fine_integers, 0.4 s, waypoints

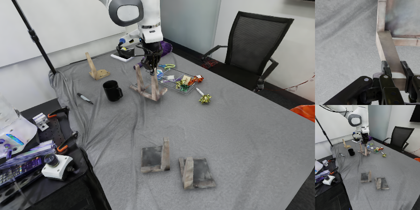R 615 -155 219, 2 3 -100, 93 36 3, 19. Camera 263 -713 611, 40 62 -68, 81 -59 -6
61485,-15524,21941,17739,25873,526,1857

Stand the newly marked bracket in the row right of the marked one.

64663,-14098,18165,19275,24538,540,40
